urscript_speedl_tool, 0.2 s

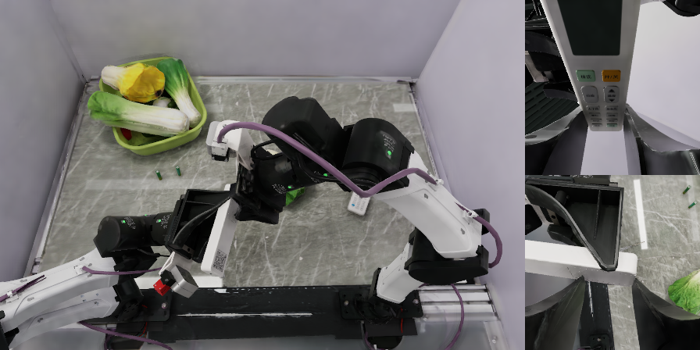R -22 548 275, -78 63 5, 9 3 100, 51. L -40 558 270, 85 -50 -15, 49 87 -8, 35. Camera 961, 2 86 51, 100 -3 0

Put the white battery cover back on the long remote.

speedl(in_tool([-0.002, 0.021, -0.032, 0.00, 0.00, 0.00]), a=5) # right
rq_move(100) # right
speedl(in_tool([0.000, 0.000, 0.000, 0.00, 0.00, 0.00]), a=5) # left
rq_move(255) # left
